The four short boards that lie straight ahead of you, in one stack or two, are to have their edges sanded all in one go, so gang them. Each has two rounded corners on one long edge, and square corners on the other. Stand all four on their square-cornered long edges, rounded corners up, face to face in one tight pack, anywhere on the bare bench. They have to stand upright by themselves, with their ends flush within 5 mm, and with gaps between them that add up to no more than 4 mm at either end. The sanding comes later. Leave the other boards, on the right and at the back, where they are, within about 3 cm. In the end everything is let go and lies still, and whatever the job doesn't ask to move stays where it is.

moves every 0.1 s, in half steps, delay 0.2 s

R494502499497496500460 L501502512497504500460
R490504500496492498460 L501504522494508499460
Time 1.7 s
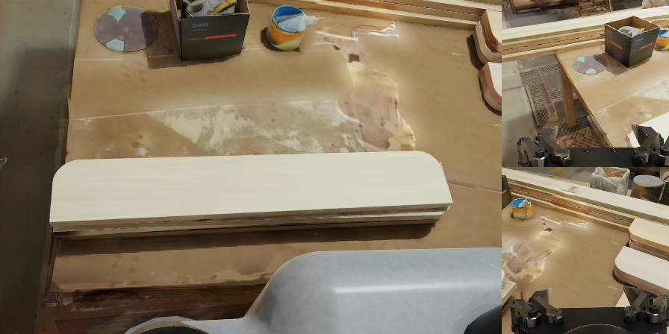C561 R650642344463557573588496547088e658615202 L431644327525558578595501469088e445609184

R490506500495490496460e524448509 L501506527493510500460e450448533
R490506500493490498460e527436509 L499506526493512500460e448436534
R489510498492488496460 L498510524488512501460
R487508500493488498465 L498508527490512500466
R488508501493488498481 L499506528493512500482
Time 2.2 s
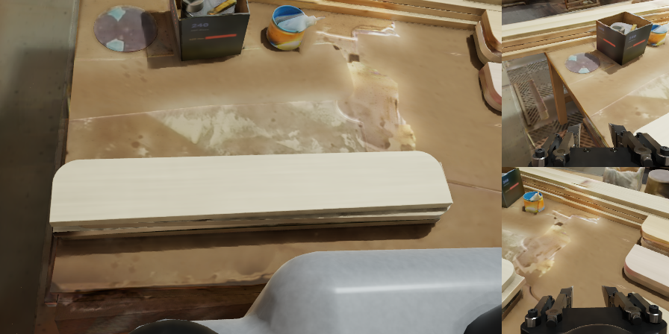C561 R647643343458561567584497554027e662606204 L432645332531562572592499462026e435601191

R493506500495492496500e517452512 L495506519493508500500e470458533
R491506502495492496500e518446514 L497506520493508500500e469452539
R486510498492488496500 L497510522491512502500
R483508501492484496500 L501510527490514500500
R486508501492486496500 L499508528490514500500
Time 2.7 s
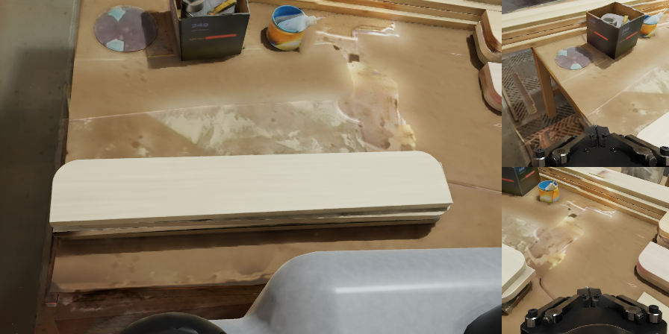C561 R644644343455565561579498561000e667598208 L432647338537566566589496454000e426593201

R491504502496492498500e515468519 L496504518493510500500
R490508500493490498500e515468523 L496506518491510502500
R483512498489484496500 L499508521487514500500
R478512501489480496500 L505508529487520500500
R488508501495488496500 L497506520493512500500
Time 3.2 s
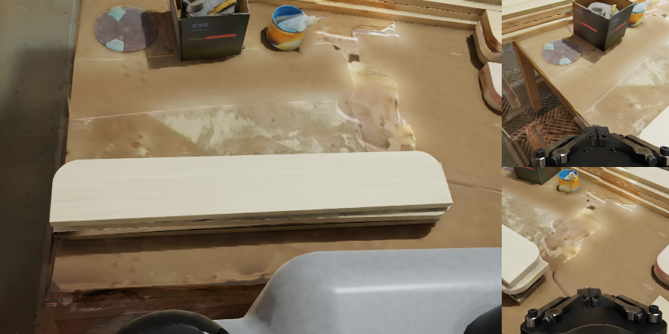C561 R640646343450569551572501570000e672592214 L432649343543571556583492445000e419591213

R487508503493488498500 L498508517490512500500
R480512500489482496500 L499512516487518500500
R477512503489480496500 L503510523487520500500
R478512501489482496500 L499510516487518500500
R478514501489480496500 L501510512487518500500
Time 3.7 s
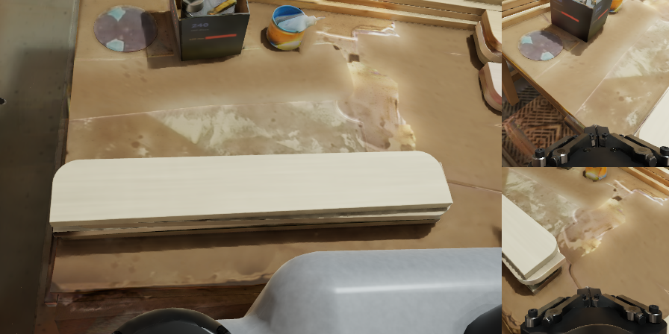C561 R634649343445575537560505580000e677590225 L434651348551576540573486433000e412591229

R477514500489480496500 L503512510487518500500
R478514501489482496500e517510555 L503512508486520501500
R477512503489480496500e515512556 L504512502486520501500
R475512504492480496500 L504510502487518500500
R477512503491482494500 L504512495487518500500
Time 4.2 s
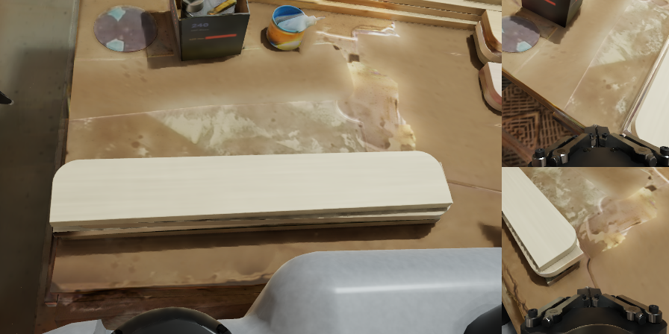C561 R627653342443580517544512589000e683590240 L435654350557580519559476423000e409592247

R477514500489480496500 L503512490486520501500
R477514503489480496500 L502510483483524501500e517384578
R477514503489482496500 L496510475480526503500e526362591
R477514503489482496500 L482510466478526507500e538350596
R477516503489480496500 L472510461479524509500e553350603
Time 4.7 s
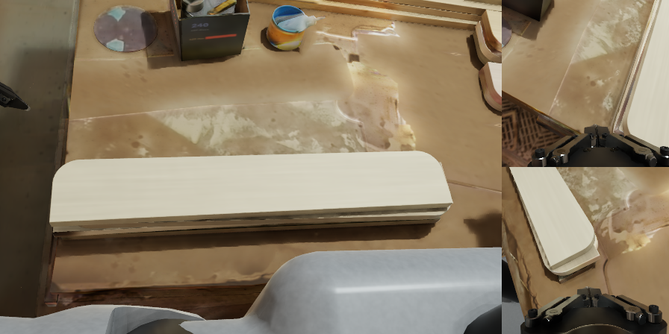C561 R621656342445583499528519594000e685591255 L440658350561579503546468417000e410585259

R487508503493488498500 L467508470484514509500e545392572
R488508501494490499500 L473510471486510508500
R486510501493488498500 L494514472487512503500
R478514501492484496500 L500516467487516503500
R483512501492486496500 L499516468488514504500
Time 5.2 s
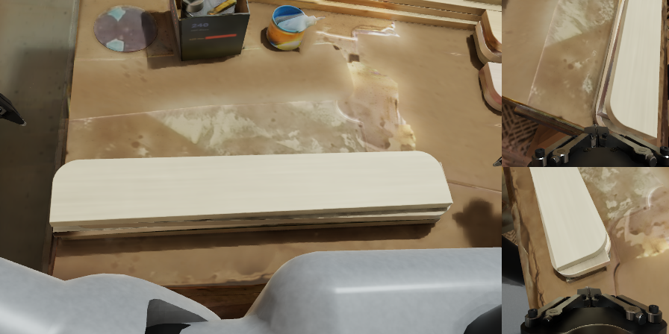C561 R616659342448584486516526595000e685592267 L439659344558580484533459415000e419561278

R486508501492486496500 L497514467488512504500
R488504504492486496500e489466548 L501512469488512501500e565460576
R491506504495488496500 L500512467488512501500e569464578
R490508503495490496500 L493514465488510504500
R488508501494492499500 L497512467488510501500
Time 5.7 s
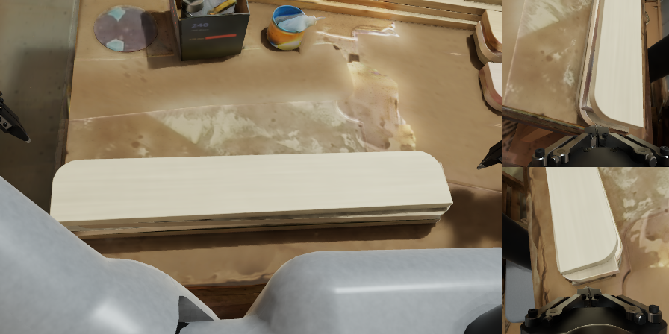C561 R612662342452584475505532595000e683588279 L441661339556578472523453415000e431550293

R491504502496492498500 L502508476492508499500
R494506499496494498500 L501506479492506499500
R493504500497494500500 L501506479492506499500
R496504501497494500500 L503506480492506499500
R494506499e490476520 L502504483493506498500
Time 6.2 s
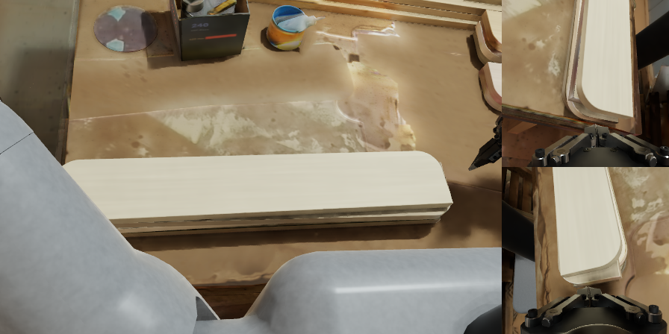C561 R609663342456584467498535593000e681584287 L441664333551577463517448416000e441547303

R496504501499496498500e489474518 L501502484493506498500
R498502501498496497500 L502502486493504498500
R497502502 L502502486493504498500
R496502501497496500500 L502504486493504498500
R496504501e489476518 L502502486493504498500
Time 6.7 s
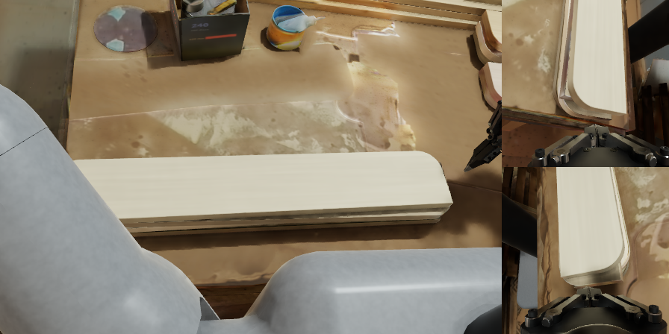C561 R608664342458584464495538593000e679580291 L441664329549577459514446417000e443547306

R497504500497496500500e486470518 L500502487493504498500
R500502503 L500502487493504498500
R497502502499496498500 L502502486493504498500
R496502501 L502502486493504498500
R496504501497496500500e485474519 L500502487493504498500
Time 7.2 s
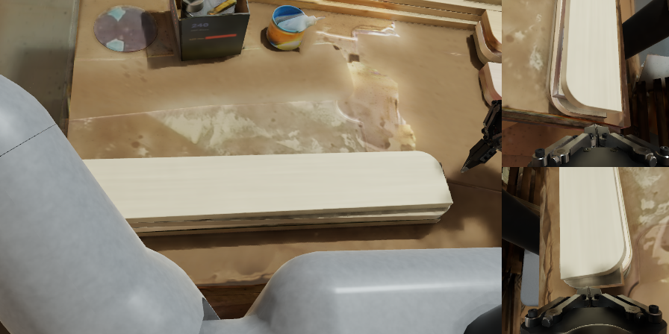C561 R607665342460583461492539592000e677575295 L442665327548576456512444418000e445547307

R497504500e483468521 L500502487495504496500
R502502503 L500502490495504496500
L501502494
hold
hold
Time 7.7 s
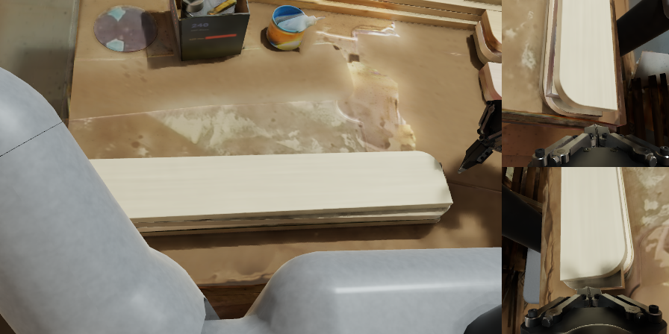C561 R606666342461582459491541591000e674571298 L442666325547575453510443418000e446547308

hold
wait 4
R500510500502498499500 L508510497500500500500
R500518500 L515518496
R500524497502498499500 L519524495
R502518496e492484506 L513516497
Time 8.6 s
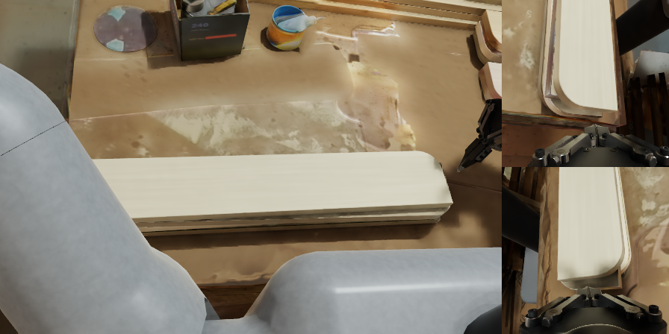C561 R606667343461583460490540591000e674571298 L443667324547575453509443419000e447547309

R495520494503498500500e492482506 L512518499
R492524496506500501500 L511524504
R491516492 L510518503
R488506491 L512508503
R482504493500500500500e490484507 L516504505
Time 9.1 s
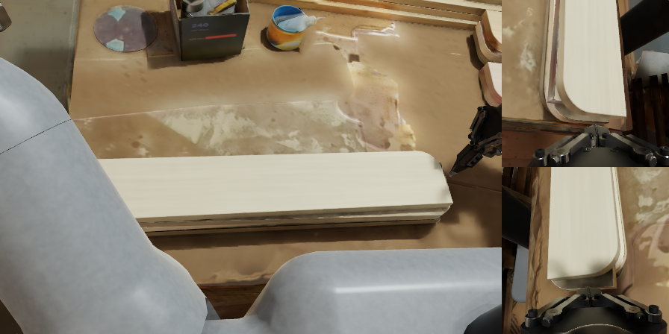C561 R605672343461584463490536593000e673569299 L446672324547574452509442419000e447549311

R478500491e487478510 L522502506e500496497
R480496490 L524500509e499494496
R483494491 L524498512
R479492489 L528496514
R479482489 L527488512
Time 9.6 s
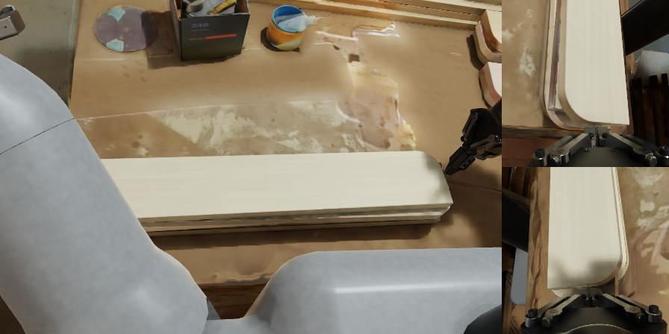C561 R602672342462585463491536593000e671566300 L449673324546575451510442419000e448548311

R479474489 L526480511504498495500
R478470491508496507500e504482479 L525476513511498494500
R478470491516496508500e514486462 L525476513518500497500
R479468496523496510500 L526474518528500497500
R479470499527496509500 L526472521533500497500
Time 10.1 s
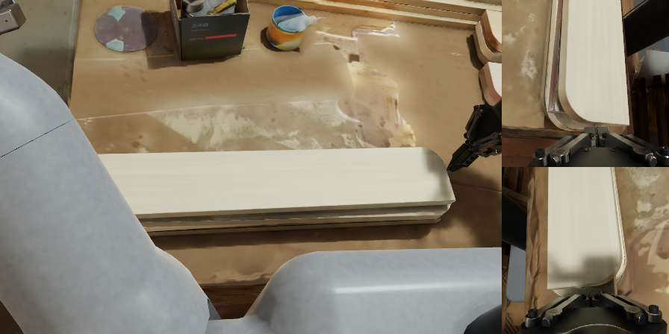C561 R603670343463587468492531595000e672565297 L449670325545577455511445417000e449545309

R478472504532498509500 L525472523536500498500
R478472507534496509500 L527474525536502498500
R479480499522496509500 L528480517525502496500e485470441
R478482501520496510500 L526482518525500496500e479476436
R483482511527496509500 L530482530532500496500
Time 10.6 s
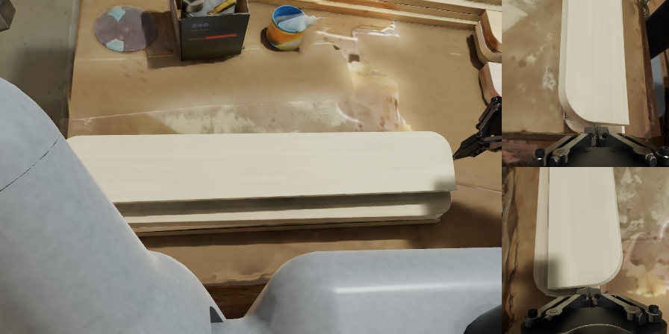C561 R603665347461592491491506599000e680572282 L449666330542587476512468406000e450533297

R479484506522496509500 L528480524528502497500
R478484504522496509500 L526484521525502496500e482486441
R483484511528496507500 L529484528530502497500e475490431
R480484510523496507500 L529484528528502497500
R478482511523496507500 L527482525526502498500
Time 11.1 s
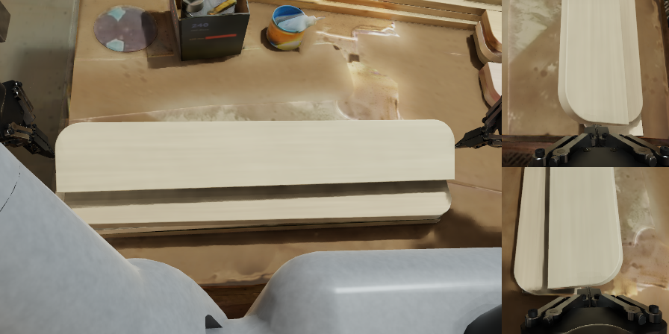C561 R604663352458590512491483598000e685592269 L450663335539592497512492401000e446527282

R481484515528494507500 L529484528529502495500
R480488510524494509500 L528484524526504495500e474504439
R480488510523496507500 L530486523528504497500e467510437
R482486516528496507500e486544458 L531484531530502497500
R481488512525496506500e486534463 L531486527528502497500
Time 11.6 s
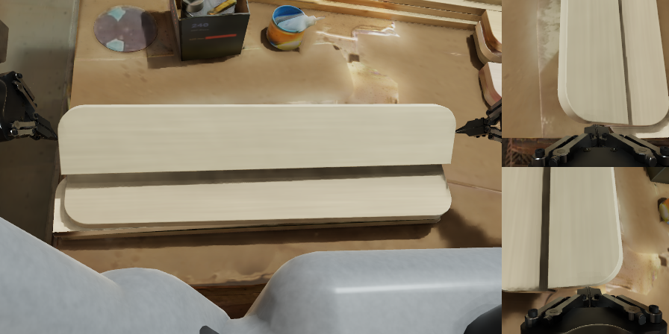C561 R604661359456584532491461592000e683614259 L450661341537591518511514402000e443526269

R482498509524494505500 L530494523528504497500
R481504512526494505500 L530502523529504495500e466526455
R480504510525496506500 L531504521526502495500e465528461
R480508507523496507500 L531506521525502496500
R480510507525494506500 L530508520526504498500
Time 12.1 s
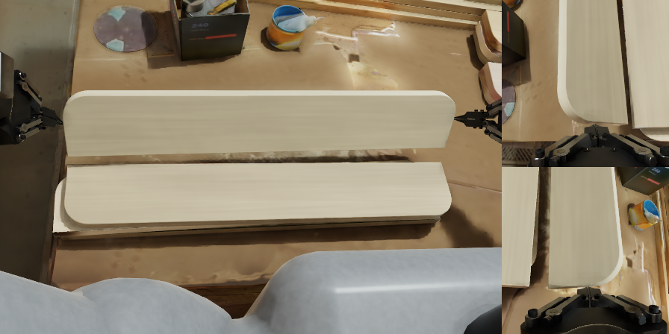C561 R605661366454573550492440580000e678625249 L451661348534585539510538408000e437529259

R479514506522494506500 L531510517525504496500
R477508500514496505500 L528506511516504495500
R479506499514496505500 L528504511516504495500
R478506501518494504500 L528504514520504497500
R479510499516494505500 L528506511519502495500
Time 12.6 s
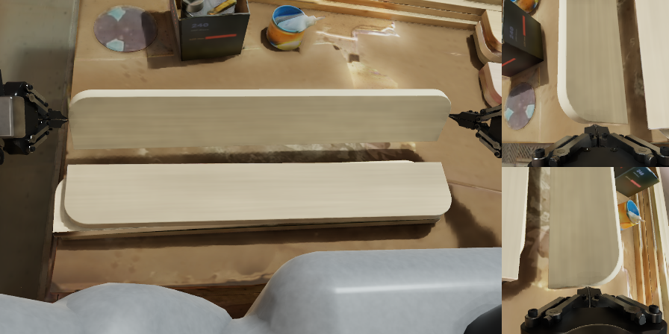C561 R605664370453562563493426567000e673633240 L451664352533578554508554417000e431535255

R480508500515496506500 L530504510518504494500
R480504497511496504500 L530500507514504495500
R478504494511494504500 L529500505514504495500
R479504496514494505500 L529498508515504496500
R480508493512496506500 L529502505515504496500
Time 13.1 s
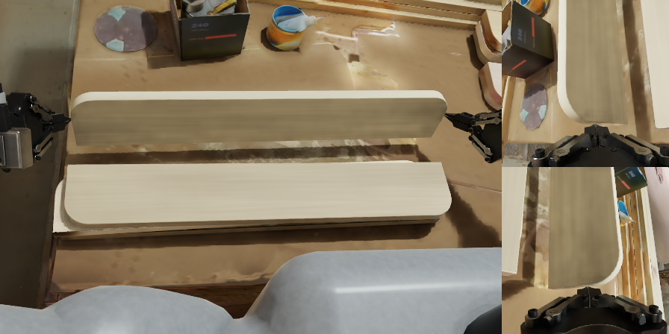C561 R605667372452553570494419558000e668637234 L451667354532571563508564424000e426541253

R481504495511496504500 L530500507515504496500
R479502496512494503500 L529500505514504495500
R479502496512494503500 L529500505514504495500
R477502493508496504500 L528498504511504494500
R477502493508494504500 L527498502511504494500
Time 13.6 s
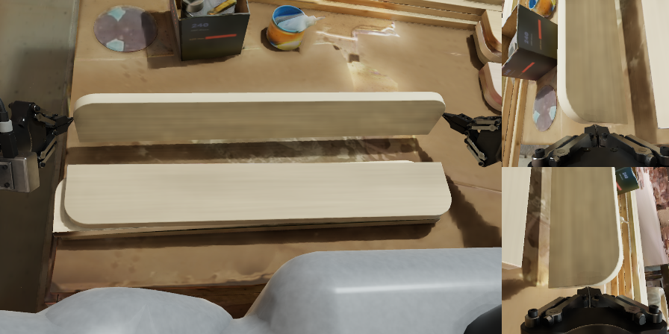C561 R605669374452544576495412547000e664641229 L452669356531563571506574433000e422547252

R477500493512494506500 L525498503512504496500
R476504491512494506500 L525502503513504497500
R476506491511494504500 L525502503515504496500
R476502491512494503500 L525502503515504496500
R476502491514494505500 L525500503515504496500
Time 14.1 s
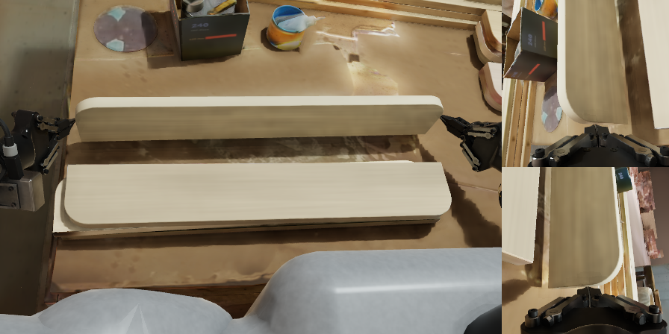C561 R606671375451536580496408539000e660644226 L452671356530556577505580440000e419552252

R474502489509494506500 L525498503511504494500
R474498489504494505500 L526494501505504494500
R474492489502494503500 L524490502504504495500
R474490489502494503500 L525488503504504495500
R474492489501494502500 L525488503502504496500
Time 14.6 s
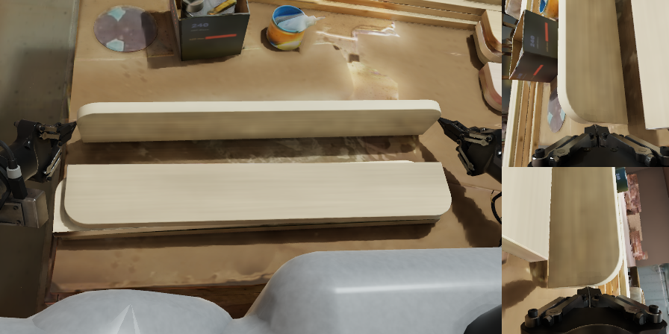C561 R606673375451530582496405532000e657646224 L452673357530551580505583445000e417557251

R476492491501494502500e506494501 L524490502502504496500
R476490491501494502500 L525488503504504495500
R476488491501494504500 L525488503504504495500
R476488491501494504500 L525488503504504495500
R476490491502494503500 L527488502504504495500
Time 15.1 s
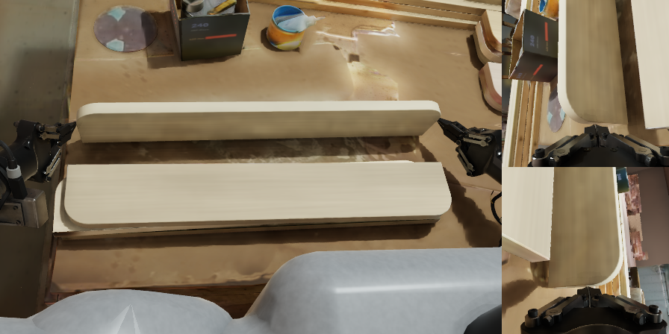C561 R606673375451530582496406532000e658645224 L452673357530551580505583445000e417557251

R476490491501494502500 L527488502504504495500
R476490491501494502500 L527490502502504496500
R476490491502494503500 L527490502502504496500
R476488491502494503500 L527488502504504495500
R476490491501494502500 L527488502504504495500
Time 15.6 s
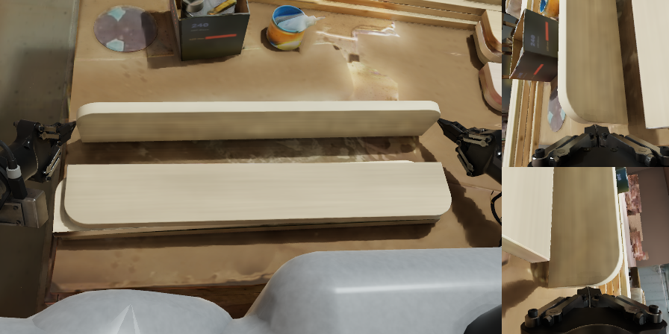C561 R606673375451530582496406533000e658645224 L452673357530551580505583445000e417557251

R476492491500494503500 L527488502504504495500
R476490491502494503500 L527490502502504496500
R477488493502494503500 L527488502502504496500
R477490493501494502500 L527488502504504495500
R477492493500494503500 L528488504504506495500
